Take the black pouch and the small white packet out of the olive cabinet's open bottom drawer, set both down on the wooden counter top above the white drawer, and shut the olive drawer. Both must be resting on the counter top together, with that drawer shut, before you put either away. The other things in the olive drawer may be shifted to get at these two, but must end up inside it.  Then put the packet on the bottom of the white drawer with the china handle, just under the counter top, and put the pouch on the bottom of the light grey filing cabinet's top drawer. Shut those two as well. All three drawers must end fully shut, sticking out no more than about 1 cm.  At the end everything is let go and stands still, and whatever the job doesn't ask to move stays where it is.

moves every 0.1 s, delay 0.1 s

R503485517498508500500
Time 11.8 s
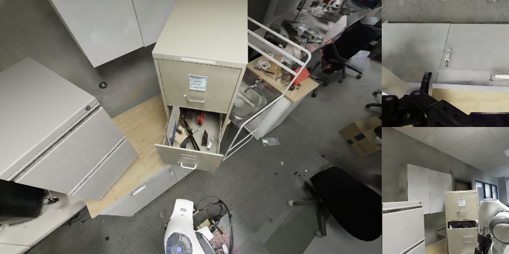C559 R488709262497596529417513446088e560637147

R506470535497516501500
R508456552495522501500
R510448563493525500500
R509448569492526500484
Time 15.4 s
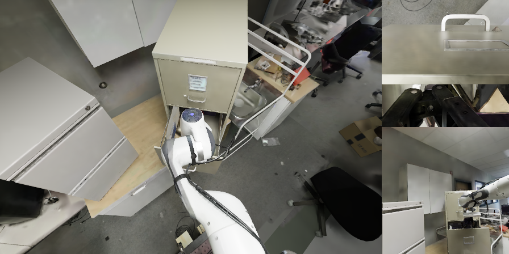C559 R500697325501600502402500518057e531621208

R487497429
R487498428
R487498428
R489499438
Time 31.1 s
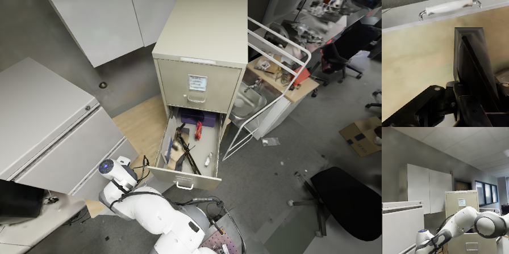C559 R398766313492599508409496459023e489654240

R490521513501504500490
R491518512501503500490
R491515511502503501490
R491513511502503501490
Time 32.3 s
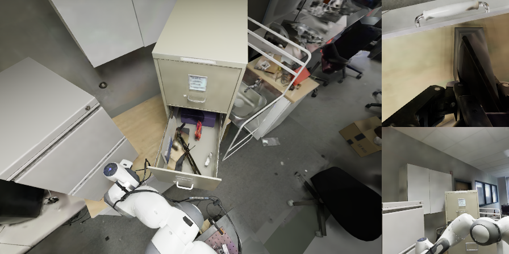C559 R397777314492599508409496459023e486661242

R493502510501503500490
R493502510501504500490
R494502508501503500490
R497502505
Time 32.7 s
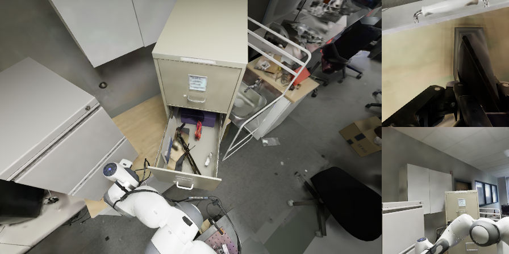C559 R395778316492599510408496461023e485662243

R499502502
hold
R501502499
R502502499
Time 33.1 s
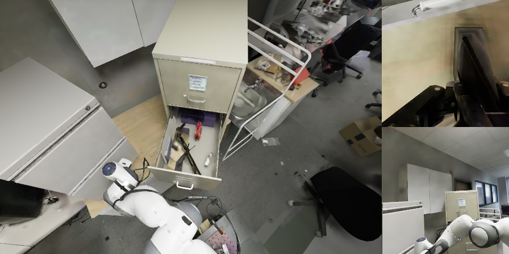C559 R395778317492599510408497462024e485663243

R502501499
R502501499
R502501499
R502501499
R502501499
R502501499
R502501499
R502501499
R502501499
R502501499
R502501499
R502501499
R502501499
R502501499499500500532
R502501499499500500532
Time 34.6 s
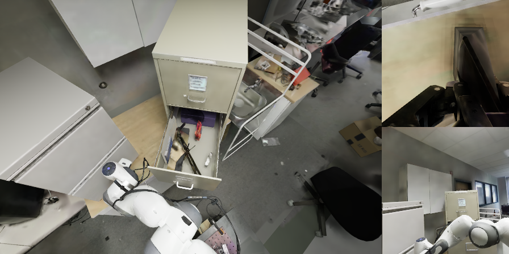C559 R395778317492599510408497462024e485663243

R502501499499500500532
R499499500500500501523
R497495500500500501515
R496493500500500502506
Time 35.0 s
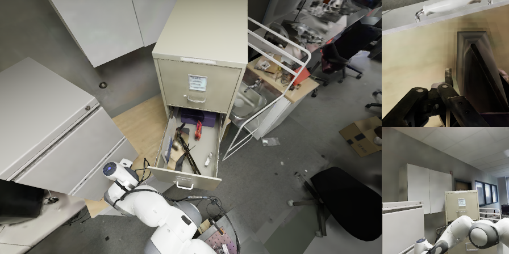C559 R396780316494599509407498462055e485664243

R496493500
R496493500
R497494500
R497496499
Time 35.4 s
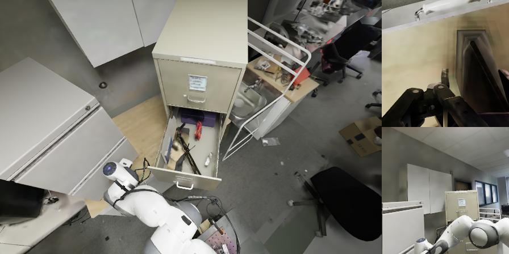C559 R396778317493599510407497462055e485663243

R498498499
hold
hold
R502479497
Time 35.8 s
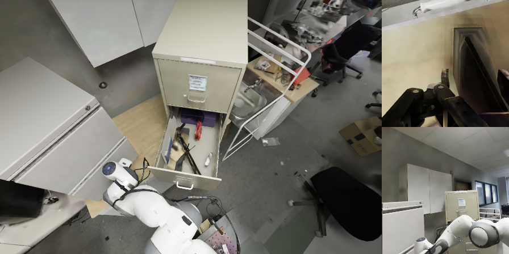C559 R395778316492599510407497462055e485662243

R504458495
R507438492
R512426489
R517423487500499497500
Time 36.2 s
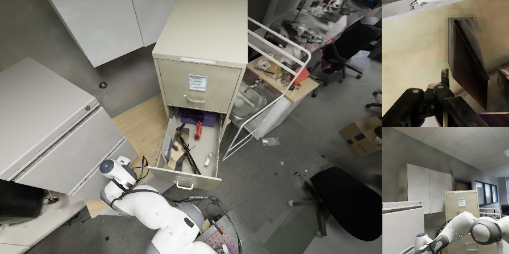C559 R394764317490599511407495463055e488657241

R521425487500500497500
R524428489500501497500
R527430491499501497500
R531431495499502497500
